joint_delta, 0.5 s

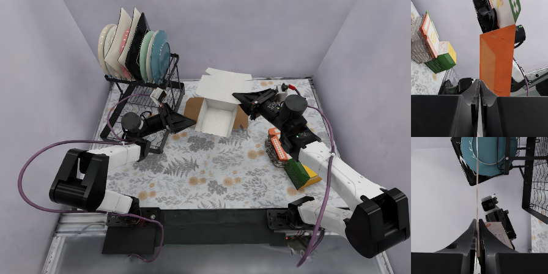R joints 23 66 45 21 -17 93, 327 -76 339, 77 64 -1, -3 2 -100, 2. L joints -14 83 31 70 57 -88, 270 75 275, 32 -93 17, -33 6 94, 0. Camera -140 6 849, 52 3 -86, 2 -100 -2

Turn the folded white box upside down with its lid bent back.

R500500500500500500498 L428540451564438528501
